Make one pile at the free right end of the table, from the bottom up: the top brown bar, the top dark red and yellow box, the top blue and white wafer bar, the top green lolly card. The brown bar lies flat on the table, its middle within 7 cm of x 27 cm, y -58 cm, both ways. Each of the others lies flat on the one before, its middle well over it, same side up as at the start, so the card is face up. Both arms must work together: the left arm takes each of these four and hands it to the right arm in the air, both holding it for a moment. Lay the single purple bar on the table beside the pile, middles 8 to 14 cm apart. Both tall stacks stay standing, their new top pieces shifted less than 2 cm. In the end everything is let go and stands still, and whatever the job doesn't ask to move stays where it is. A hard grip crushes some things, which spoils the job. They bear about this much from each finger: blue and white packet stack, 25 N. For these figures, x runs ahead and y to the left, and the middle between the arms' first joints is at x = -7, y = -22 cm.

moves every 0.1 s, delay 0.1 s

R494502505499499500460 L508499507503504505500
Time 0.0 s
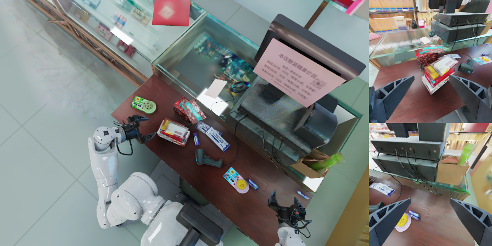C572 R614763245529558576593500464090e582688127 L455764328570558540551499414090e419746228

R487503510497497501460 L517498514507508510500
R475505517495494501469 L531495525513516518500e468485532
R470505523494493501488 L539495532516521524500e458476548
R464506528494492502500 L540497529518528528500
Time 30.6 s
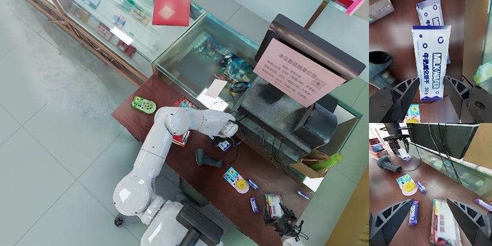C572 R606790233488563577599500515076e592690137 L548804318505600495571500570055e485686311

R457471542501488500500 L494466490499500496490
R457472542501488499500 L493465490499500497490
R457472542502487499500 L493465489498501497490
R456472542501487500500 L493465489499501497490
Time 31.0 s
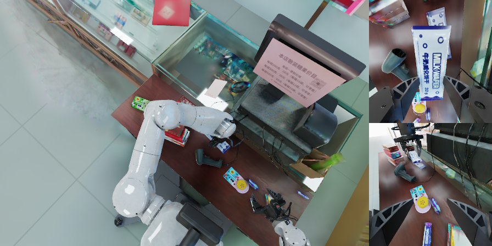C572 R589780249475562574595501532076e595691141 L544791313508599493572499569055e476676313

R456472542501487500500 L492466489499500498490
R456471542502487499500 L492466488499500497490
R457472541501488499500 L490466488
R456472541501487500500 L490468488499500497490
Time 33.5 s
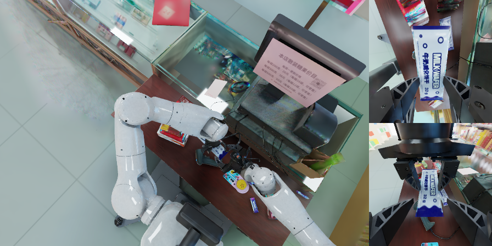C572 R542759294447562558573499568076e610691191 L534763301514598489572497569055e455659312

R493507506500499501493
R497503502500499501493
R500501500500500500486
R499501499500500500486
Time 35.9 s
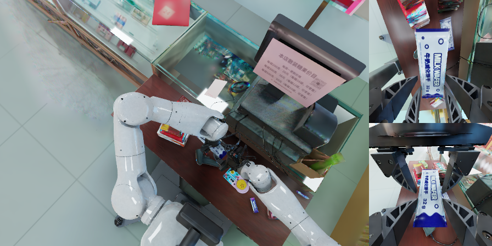C572 R539762297446561557572499569056e609693195 L533760301514598488573498569074e453658311

R513504486500504500490 L465488526503495501515
R524509477500507500490 L453499532502494503508
R530512470500509500490 L450504535503493502500
R534514465499510501490 L448507536503493502500
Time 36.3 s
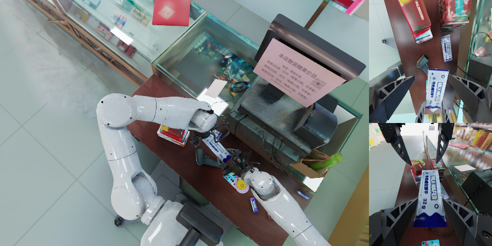C572 R545764291450561561577498564055e610693186 L518757313511599493569497573088e440656308

R535513463499511501490 L449507534502493502500
R536514462499511501490 L449506535502492502500
R535514462500511501490 L449506536502492502500
R535514462499511501490 L449506536503492502500e465519488
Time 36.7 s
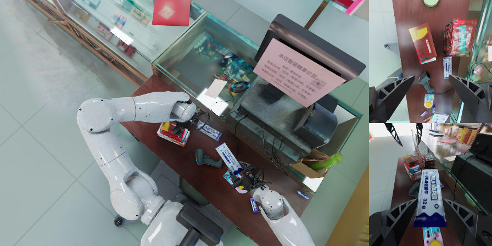C572 R558769278458561567585499553055e608693168 L499760325508600497563497578088e426659305

R535514462499511501490 L449506536503492502500e467521487
R536514463500511500490 L450507535502493502500
R535515461499511500490 L450507536503493502500
R535515461499511501490 L450507536503492502500
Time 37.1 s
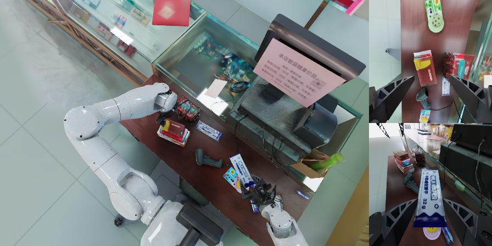C572 R574775262470561573592499538055e600692149 L475763342503600502554496584088e413667299

R537514462499512501490 L450507535503492502500
R537515461499512500490 L449507536503492502500
R536515462500511500490 L450507535502492502500e499496498
R536515461499511501490 L450512535502493502500e507490504
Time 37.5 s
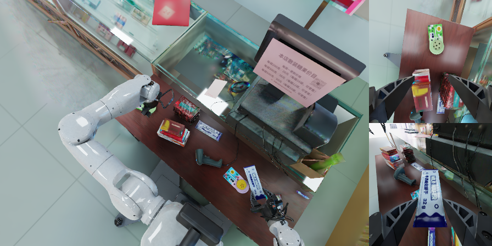C572 R589780247482561577597499523055e592690137 L454767356500600506545495589088e407672296

R537515461499511500490 L448516537503494504500
R536517462499510500490 L452528533502495504500
R535519462499510501490 L457537530501496503500
R535524465499508501490 L462548523500497502500
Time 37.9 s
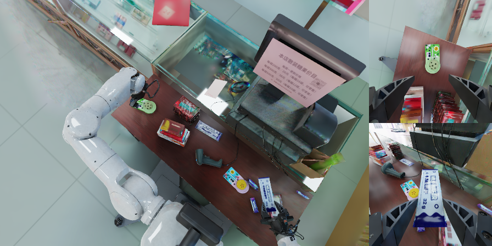C572 R603785233493561579600500509055e587688132 L436774372497599510539492592088e412672300

R533528467499506500490 L467556520499498503500
R528532472499503500490 L471560515498499503500e539534528
R524535477 L474560513498501503500
R518529483 L481551505498501503500
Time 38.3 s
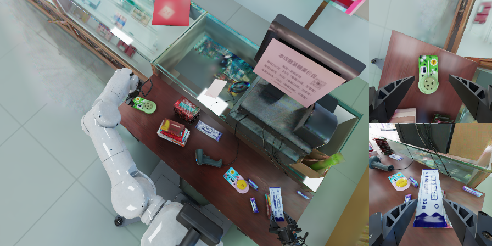C572 R617796221499560580600500501055e591690135 L425794382497599511537490593088e424681309

R512522487 L489541498498500503500
R505511493 L496522496
R500505496 L498508497
R499501498
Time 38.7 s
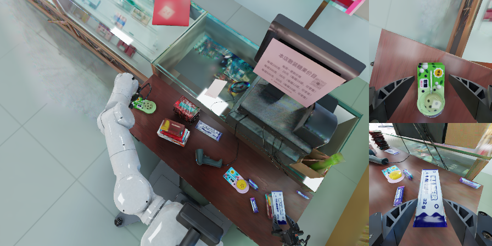C572 R621803218499561579600500501055e596692142 L421806382495599509537493593088e432694313

R499501498
R499501499
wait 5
R500507500 L501509500
R500514500 L502517500
R500518499 L501522498500501501500
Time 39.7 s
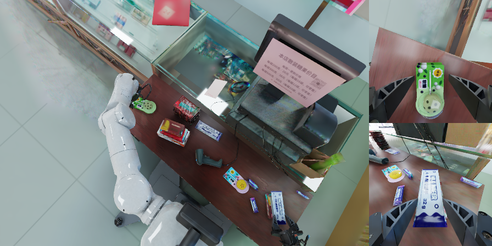C572 R621805217499561579600500501055e597692143 L422808383495599510537492593088e433695313

R500518499 L499522498
R500511499499500500522 L499513498500501501493
R500504500499500500522 L498506497500500501493
R501501500500501500515 L499501499500500500486
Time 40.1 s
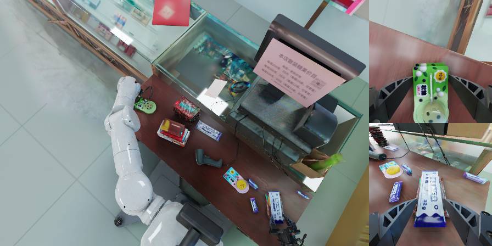C572 R621810217498561579600501502068e601695149 L422815383495599511538492592085e436702313

L498500500500500500486
L498500500500500501486
L499500499499500500486
L500500499499500500493
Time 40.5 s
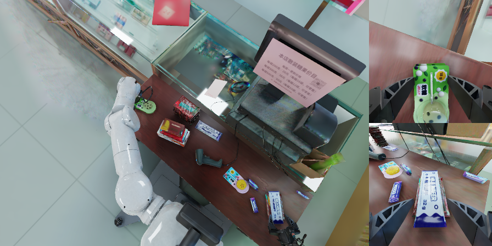C572 R621810217499561579600501501076e601695149 L422815383495599510538492592076e436702313

L499500500500500500493
L500500500500500500493
hold
hold
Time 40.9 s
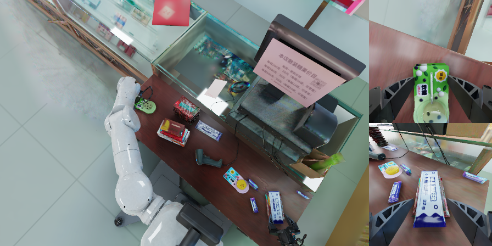C572 R621810217499561579600501501076e600694148 L422815383495599510538493592076e435701313

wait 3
R500487498 L501486499500500500484
R500474496 L501471498
R498460502501499500514 L507454499501502499490
R494455506502498500514 L512445497501504498490
R481460523503496499507 L522437494501507497490
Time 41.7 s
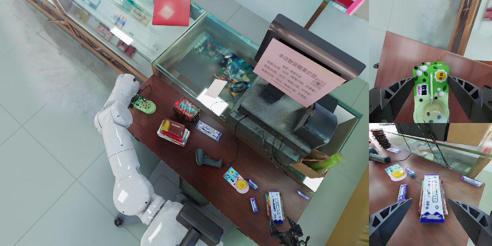C572 R619800216497563578600501503085e594691138 L422803380492599509540495591076e429688312

R467470536502492499500 L526433492502509497490
R458473546502489500500 L539439486502509497490
R458476546501489500500 L547447481502509496490
R457477546501489500500 L557464473502508496490e481483482
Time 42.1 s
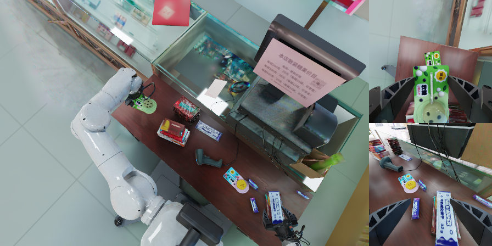C572 R606789229489562577599501514089e589689133 L432780373493599509551496586076e416672304

R455476546502489500500 L560477469502506497490
R455477546502488500500 L560487463500506499490
R455478545501488500500 L558491464501506499490
R455477545501488499500 L559493462500506499490e521478506
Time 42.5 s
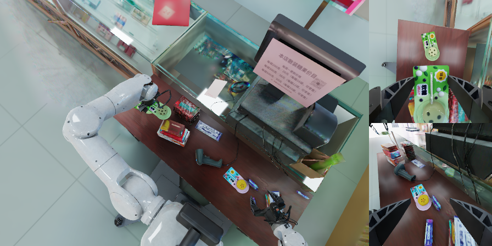C572 R589781247477562575596501529089e594690139 L454772360496599511557493582076e414666300

R455477545501488500500 L559494461500506500490e527477509
R455477545501488500500 L556494462500507502490
R455477545502488500500 L556496460499507500490
R454477544502488500500 L556497461500506500490
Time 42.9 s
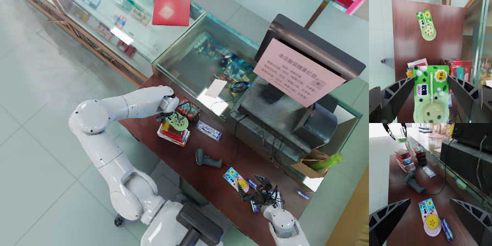C572 R573774262467562571591501541089e601692150 L475769346498599511562493578076e422659303

R454478544501488499500 L556497460500506500490
R454478544501488499500 L557497459500506501490
R455478544501488500500 L556497459500506501490
R457479543501489500500 L556497460499507500490
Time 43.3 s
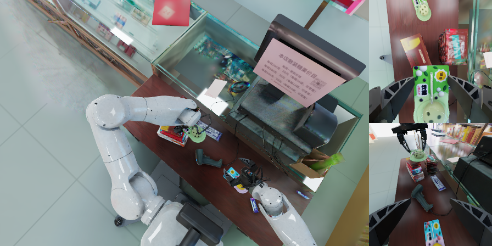C572 R553765282455562564582501557089e609692174 L501767329499599512567492574076e438656308

R458479542501489499500 L555497461499506500490
R468483532501491499500 L543498470500505500490
R476487524501493500500 L532499477500504500490
R488494512 L515500489e520495498
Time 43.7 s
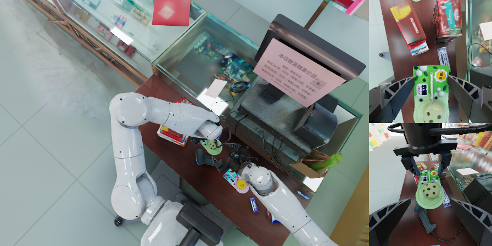C572 R538758296447562558574500567089e609691194 L520765315500599511572493569076e454655310

R496497505 L506500497e510495497
R500498501 L500499502
hold
R499498500
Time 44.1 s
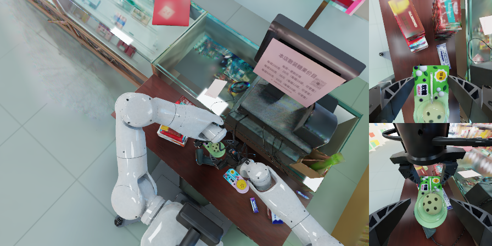C572 R537758298446562557573500569089e609691198 L523765314500599511572493569076e458654310

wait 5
R494504506
R489509512501500499500
R487513515
R486514515
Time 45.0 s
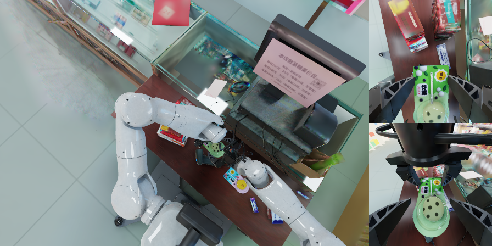C572 R534759301446562557572499569089e608691201 L523765314500599511572493569076e458654310

R488513514
R490512512
R495507508500501500471
R499503503500501500471
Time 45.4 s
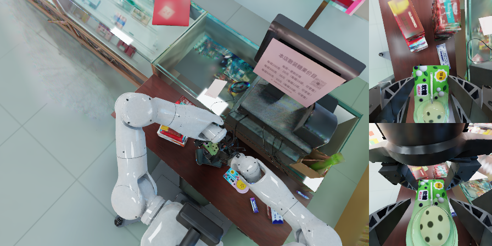C572 R529764306446562558572499569084e605695209 L523765314500599511572493569076e458654310

R499500500500500500481
R499500500500500500482
R499500500500500500482
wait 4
L500500500500500500515
L500500500500500500515
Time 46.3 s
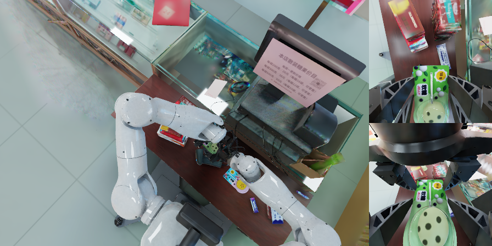C572 R529764307447562558573499569080e605695209 L523765314499599511572493569077e458654310

L500500500500500500511
hold
hold
hold
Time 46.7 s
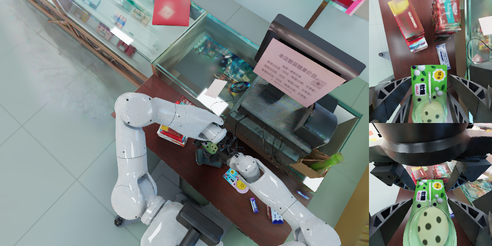C572 R529764307447562558573499569080e605695209 L523765314500599511572492569088e458654310

hold
L500499499
L500497499
R511503492500503500490 L500494499
R520506484500505500490 L500493499
R532511471500508500490 L500492499e502489494
R541513463500511500490 L500491498e503487493
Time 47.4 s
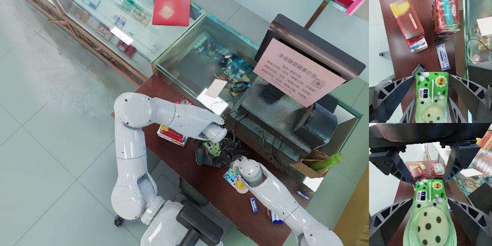C572 R535766303450561561576498565080e607695202 L523763313500599511572493569088e458653309

R546516458499513501490 L499489500
R545515458499512501490 L499489499
R546515457499512501490 L499489498
R547515457499513501490 L499488497
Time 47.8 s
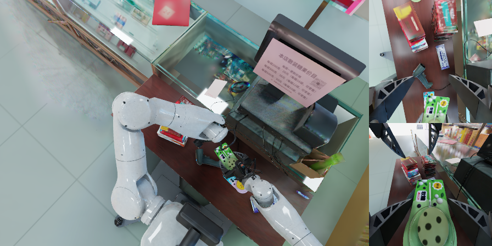C572 R553771287460561569586498551080e609695180 L523759313499599511572493569088e458648306

R546515457499513501490 L498488496
R545515458499512501490 L498488495e498488492
R545515458499512501490 L497488494e498486490
R546515458499513500490 L496487496
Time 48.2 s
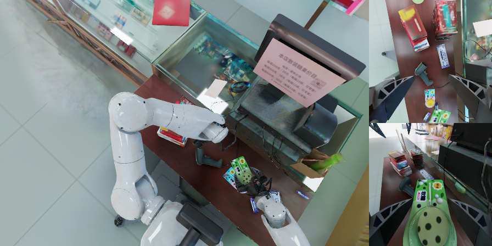C572 R572776270472561574594499535080e605693158 L522754311500599511572493569088e456645304

R548516457499513500490 L495488495
R547516457499513501490 L495489494
R548516457499513501490 L496490494
R547516458499512500490 L497490495
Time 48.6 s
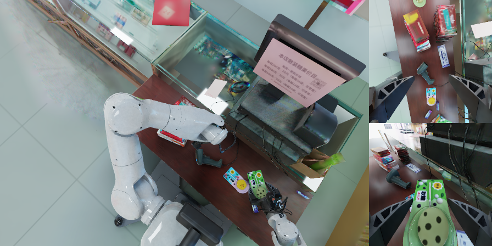C572 R591782254486561578598500518080e597691144 L521750309499599511572493569088e454641301

R546521459498511500490 L497491495e498489491
R545526460498510500490 L497492495e500489490
R540534465499506500490 L497493498
R535540469499503500490 L498495498
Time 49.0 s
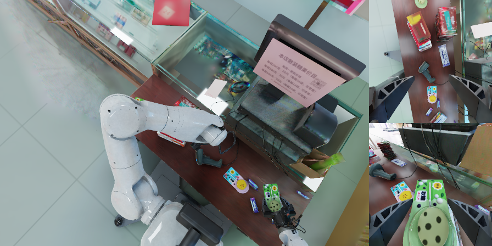C572 R610790238497561579600500503080e594690139 L520746307500599511572493569088e453638299

R525536477 L498496497
R517528484 L498497497
R507515492 L499498498
R500506497 Le502496497
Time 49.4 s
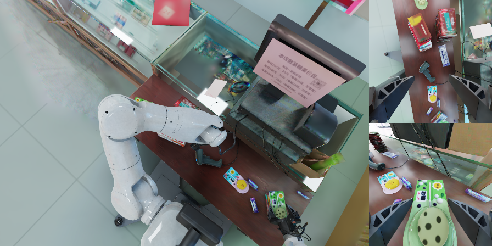C572 R620802230499562579600500501080e599693146 L519745306500599511572492568088e452637298

R498501500 Le502497497
R498501500
R498501500
R498501500
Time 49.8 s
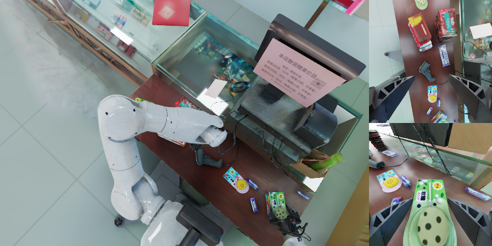C572 R620803230499562579600500502080e599693147 L519745306500599511572492569088e452637297

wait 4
R500507500
R501514500
R502518500500500501490
R502518500
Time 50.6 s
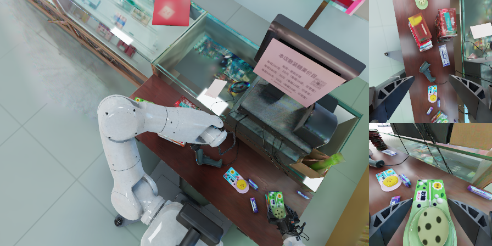C572 R620806230498561579600501502080e601695150 L519745306500599511572493569088e452636297

R501512499499500500514
R501504499499500500511
R502500499500500500509
hold
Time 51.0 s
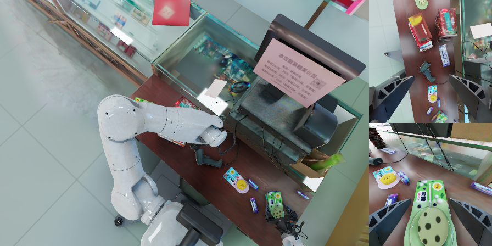C572 R620810230497561579600502502089e603697153 L519745306500599511572493569088e452636297

hold
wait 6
R500489500
R500477501
R502464499
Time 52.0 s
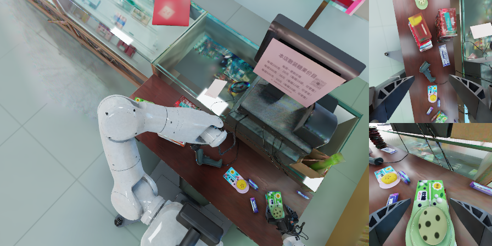C572 R620808230497562578600502502089e601695150 L519745306500599511572493569088e452636297

R502457495
R503452486
R503450481
R504461483501502498500
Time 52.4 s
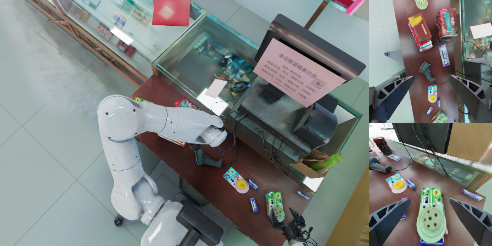C572 R620791225496562578600502503089e592690136 L519745306500599511572493569088e452636297

R503471489
R501484495
R502494499
hold
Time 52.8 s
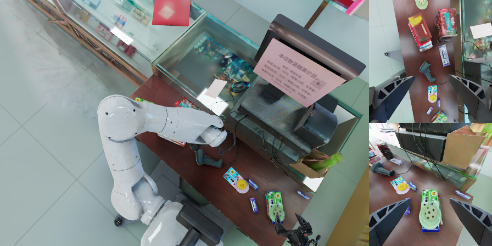C572 R621782221499562578600501501089e583687128 L519745306500599511572493569088e452636297

hold
hold
hold
hold
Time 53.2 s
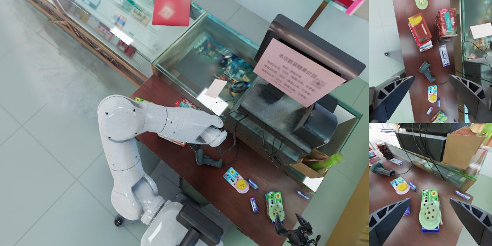C572 R621782221499562579600501501089e583687128 L519745306500599511572493569088e452636297

hold
hold
hold
hold
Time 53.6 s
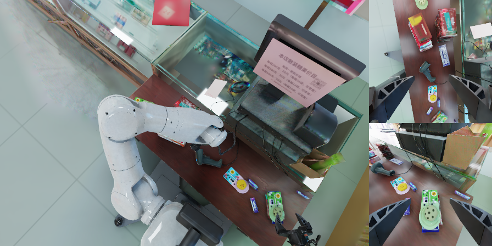C572 R621782221499562579600501501089e583687128 L519745306500599511572493569088e452636297

hold
hold
hold
hold
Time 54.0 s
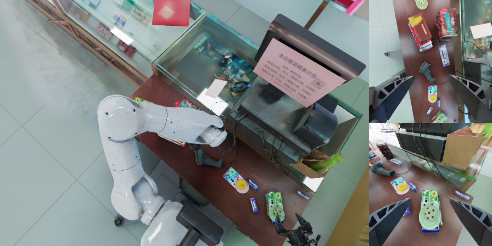C572 R621782221499562579600501501089e583687128 L519745306500599511572493569088e452636297

done
